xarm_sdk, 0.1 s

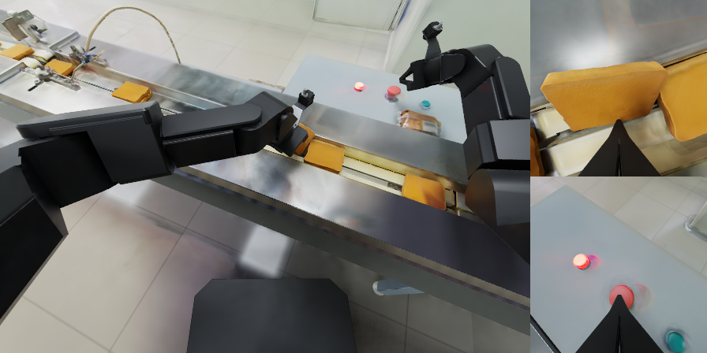R 768 -371 72, 67 19 -71, 28 -96 1, 0. L 565 -33 28, 31 -28 -91, -67 -74 0, 0. Base. Camera 220 26 458, 51 0 -86, 0 -100 0
right.set_servo_cartesian([767.8, -370.9, 72.1, 179.4, -44.4, 16.8])
right.set_gripper_position(0)
left.set_servo_cartesian([564.7, -33.1, 28.0, -179.7, -24.5, -42.6])
left.set_gripper_position(0)
base.move(0.0, 0.0, 0.0)

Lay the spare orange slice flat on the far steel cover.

right.set_servo_cartesian([767.8, -370.9, 72.0, 179.4, -44.4, 16.8])
left.set_servo_cartesian([567.2, -36.2, 28.0, -179.9, -24.3, -42.7])
base.move(-0.1, 0.0, 0.0)
